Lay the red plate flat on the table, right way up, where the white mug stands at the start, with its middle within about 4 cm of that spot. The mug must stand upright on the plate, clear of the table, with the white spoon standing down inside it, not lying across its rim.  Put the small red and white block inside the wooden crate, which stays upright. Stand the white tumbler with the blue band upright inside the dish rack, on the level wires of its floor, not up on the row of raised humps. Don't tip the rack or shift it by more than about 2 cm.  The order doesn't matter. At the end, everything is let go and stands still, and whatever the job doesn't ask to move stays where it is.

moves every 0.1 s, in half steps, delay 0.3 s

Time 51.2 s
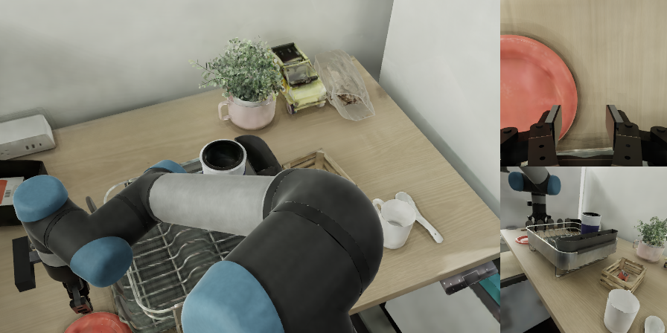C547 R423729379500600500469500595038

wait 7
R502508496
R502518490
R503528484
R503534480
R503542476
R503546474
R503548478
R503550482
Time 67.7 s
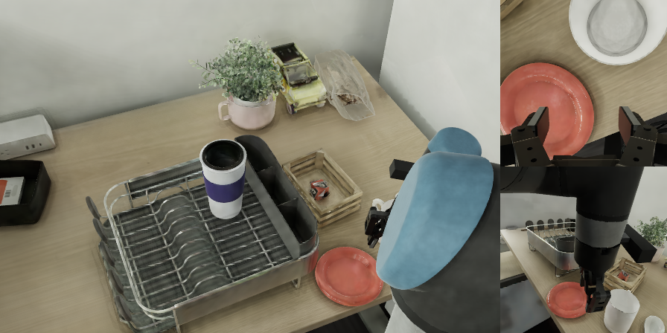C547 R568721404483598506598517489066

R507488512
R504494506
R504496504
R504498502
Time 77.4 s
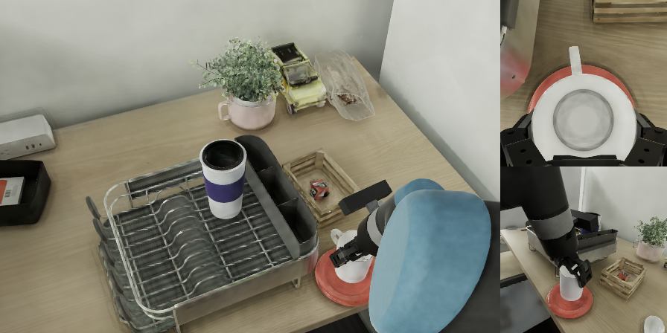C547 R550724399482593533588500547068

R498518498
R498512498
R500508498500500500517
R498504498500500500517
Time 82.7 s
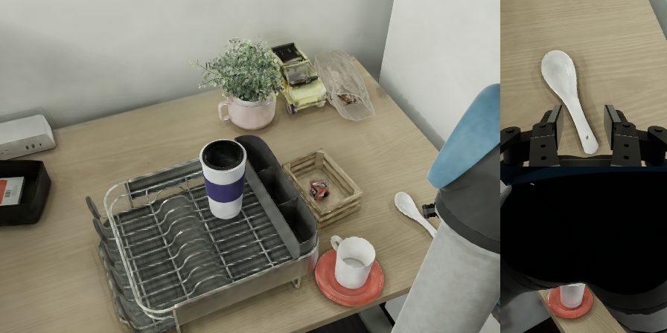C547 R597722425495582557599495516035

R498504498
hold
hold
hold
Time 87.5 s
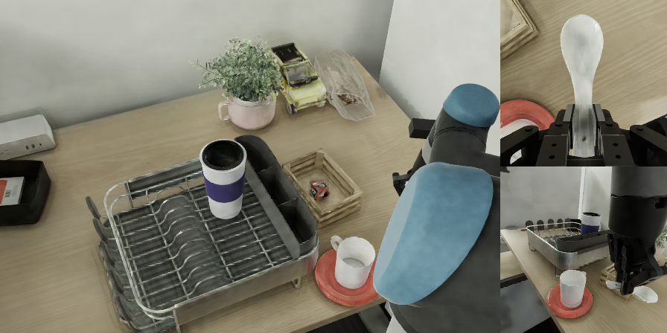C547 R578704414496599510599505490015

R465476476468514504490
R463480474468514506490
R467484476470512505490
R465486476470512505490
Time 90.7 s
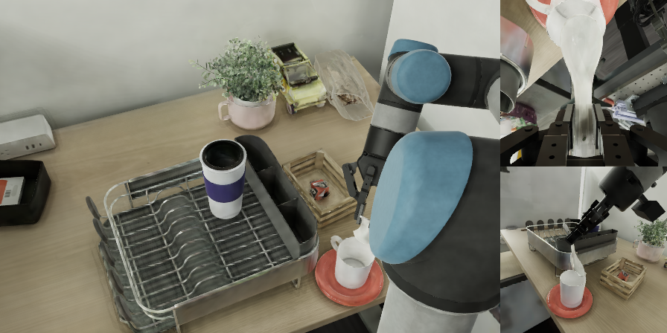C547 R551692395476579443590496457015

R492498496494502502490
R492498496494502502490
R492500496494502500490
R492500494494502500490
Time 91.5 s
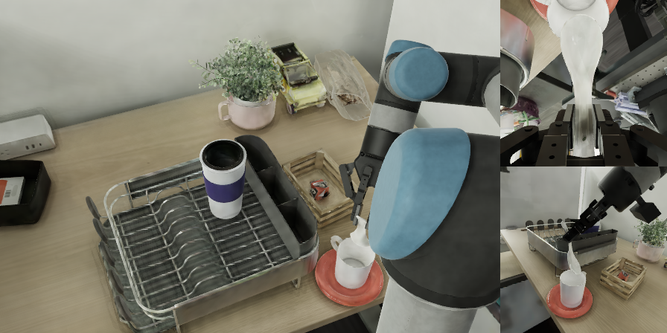C547 R549691394475576440590495456015

hold
hold
hold
hold
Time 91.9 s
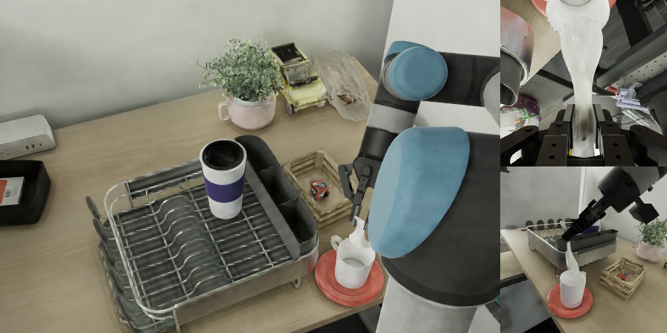C547 R548691393474575439589494455015

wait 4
R500510500502500504490
R500522500504500508490
R500532500504500508490
R500540500502500506490
R502546500
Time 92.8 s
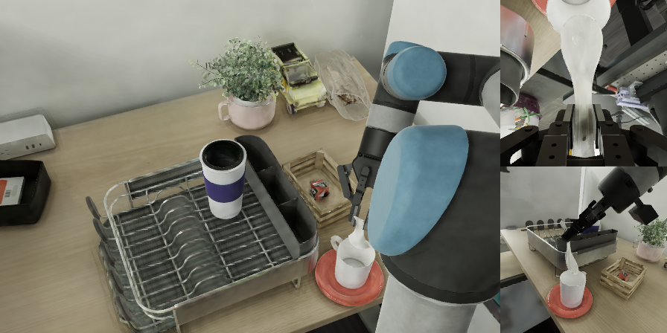C547 R548692394474574438589495455015

R502548498
R502550498
R502550498
R502550500
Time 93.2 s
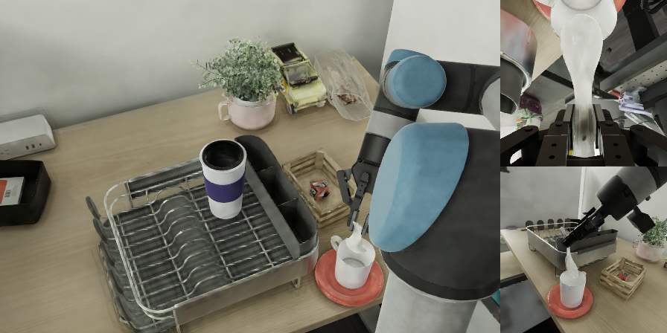C547 R548696394472574439589497455015

R502550500
R502550500
R502550500
R502550498
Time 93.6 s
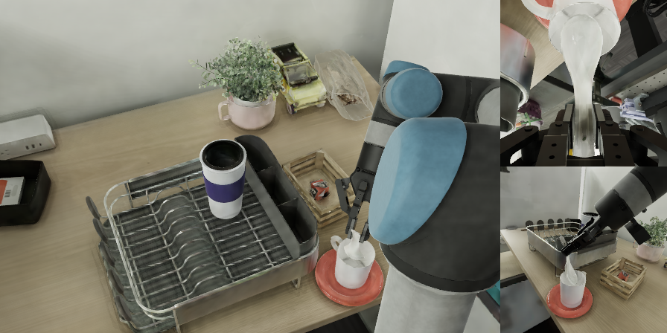C547 R548701394472574439589497455015

R502548498
R502546498
R502542498
R502536498
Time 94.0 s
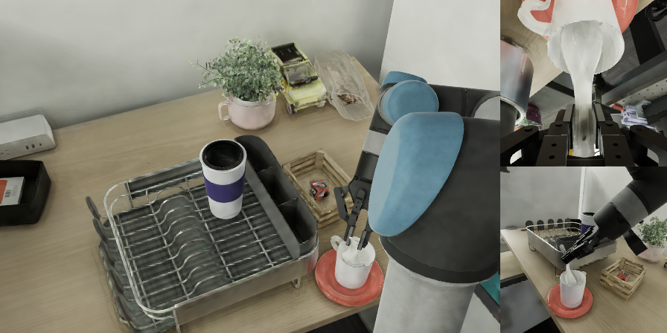C547 R548708394472574439589497455015

R502530498
R502522500
R502514500
R502508500500500502520
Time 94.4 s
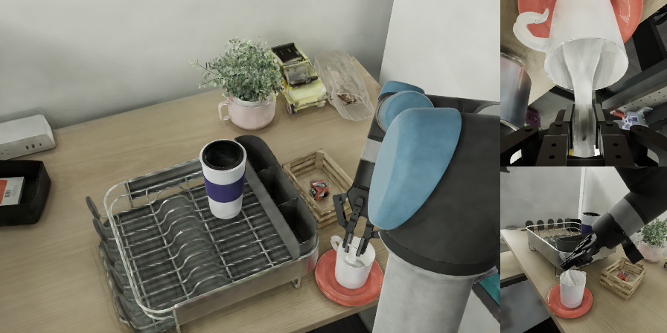C547 R548712394472574439589497455015

R502506498500500502520
R502504498502500502520
R502504498502500500520
R502504498500500500516
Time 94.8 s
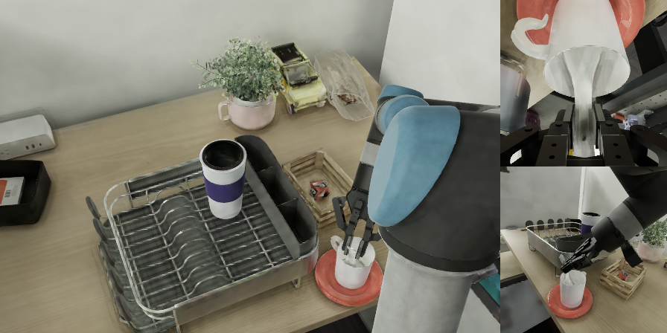C547 R548714394472574439589497455015

hold
hold
hold
hold
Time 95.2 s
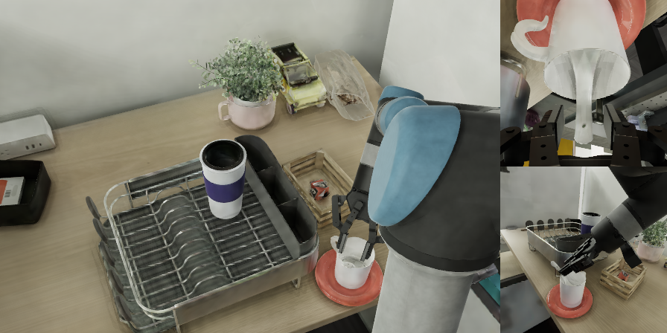C547 R548714393472574439589498455035

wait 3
R507482514
R511466527
R514438531
R514414531
R511384523500502500516
R507360516502502500516
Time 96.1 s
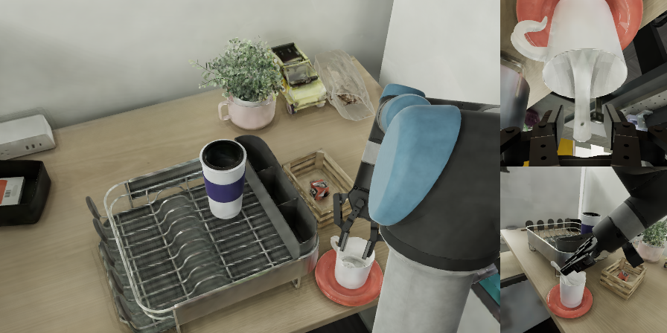C547 R549712395472574439589498455035

R504348510502500500527
R502342504502500500527
R500358502502500500522
R500376500502500500516
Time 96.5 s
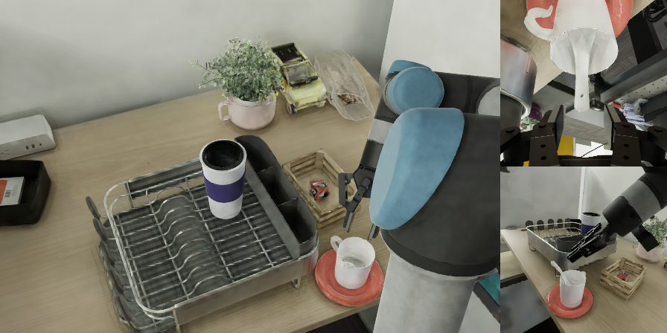C547 R550701398471574439589497455040

R500412500502500500509
R500442500500500500505
R500466500
R500480500
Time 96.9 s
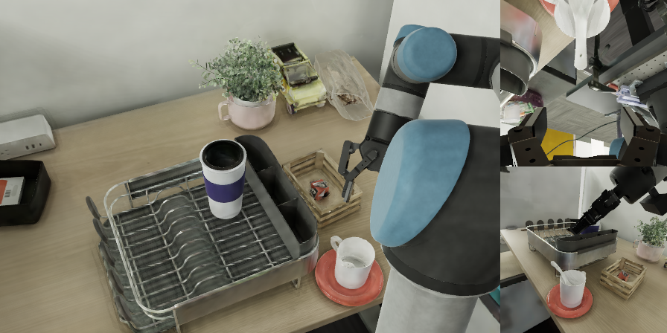C547 R550683398471574439589498455066

R500488500
R500492500
R500494500
R500496500
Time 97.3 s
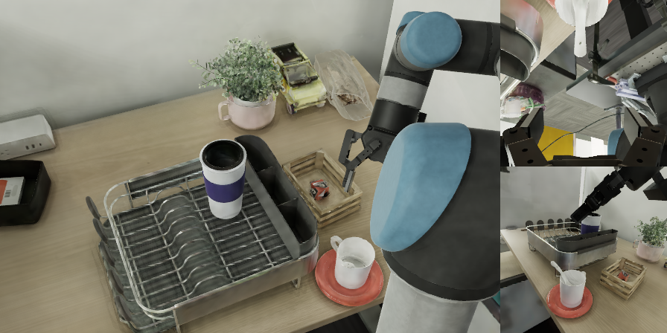C547 R550680398471574439589498455068

hold
hold
hold
hold
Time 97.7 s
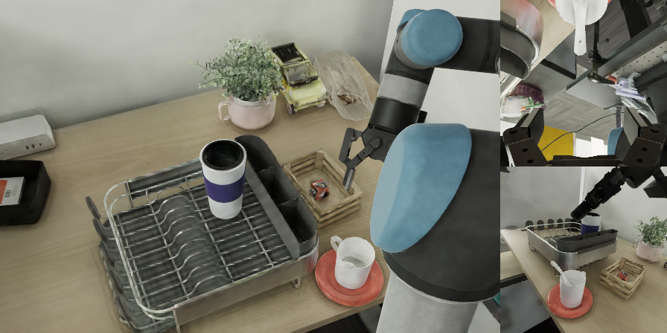C547 R550679398471574439589498455067

hold
hold
hold
hold
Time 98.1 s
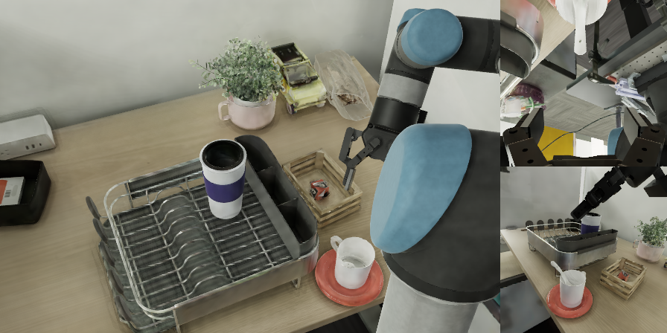C547 R550678398471574439589498455067

hold
hold
hold
hold
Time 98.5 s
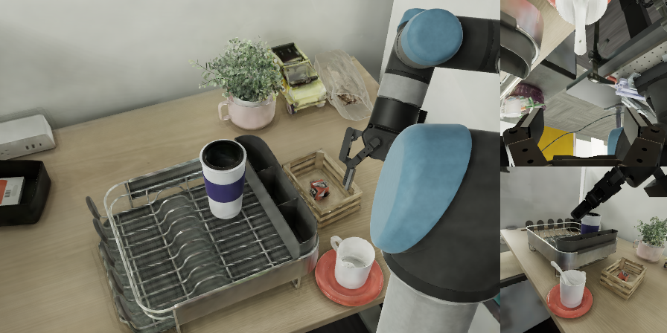C547 R550678398471574439589498455067

hold
hold
hold
hold
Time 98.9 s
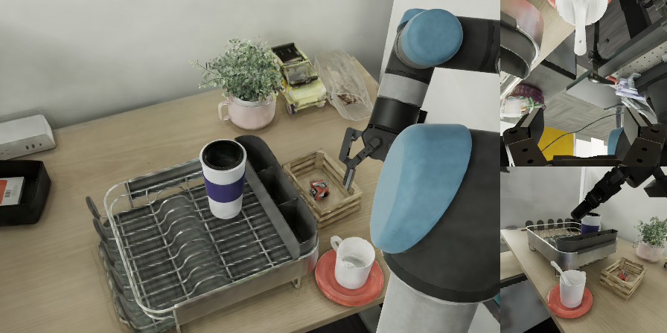C547 R550679398471574439589498455067

done
